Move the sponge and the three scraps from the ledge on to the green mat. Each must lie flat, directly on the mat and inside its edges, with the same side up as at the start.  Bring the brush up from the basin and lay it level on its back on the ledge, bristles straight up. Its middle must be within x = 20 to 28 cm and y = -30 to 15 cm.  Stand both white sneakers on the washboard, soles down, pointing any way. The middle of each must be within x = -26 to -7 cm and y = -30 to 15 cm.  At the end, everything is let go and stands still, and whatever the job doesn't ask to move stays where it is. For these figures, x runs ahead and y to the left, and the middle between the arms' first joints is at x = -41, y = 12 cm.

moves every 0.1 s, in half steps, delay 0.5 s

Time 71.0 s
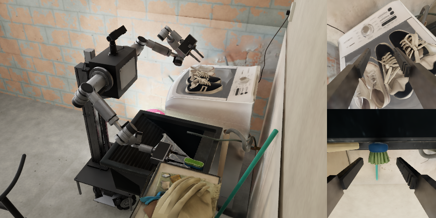C535 R534801554594504465535499594056e448745537 L570718716574562474443537427040e536728763

R508494497500498500500e502490495
R528476494500492500500e510466488
R550452490500484500500e518434479
R564430483500480500500e519406472
R569412473498480501500e516386473
R563406462497480503500e507372474
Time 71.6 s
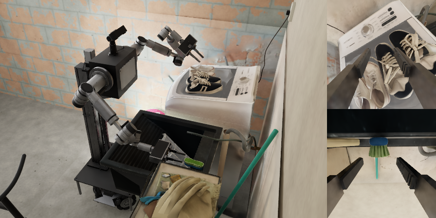C535 R533798554594504466535500594056e448742535 L570718716574562474443537427040e536728763

R555400452496482506500e496364476
R541400444496488508500e482368481
R527404441498492507500e474380488
R514418444500496506500e469398492
R507436455499500504500e473424495
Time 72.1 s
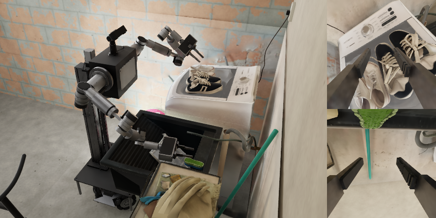C535 R547783549598505481519501598056e451721529 L570718716574562474443537427040e536728763

R502460471e482456498
R500484489e491482499
hold
hold
hold
